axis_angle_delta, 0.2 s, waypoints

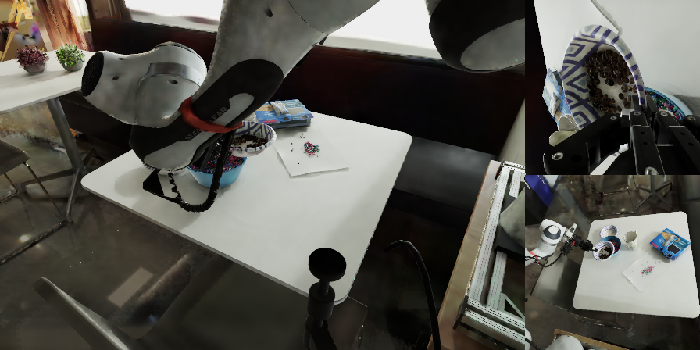R 607 153 144, -4 -73 -68, 5 68 -73, 8. Camera 147 624 525, 49 -65 -57, -80 -60 0

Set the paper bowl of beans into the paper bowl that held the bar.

position: 7.7 1.5 4.0; rotation: 0.02 -0.03 1.00 16.6; gripper: 0.8
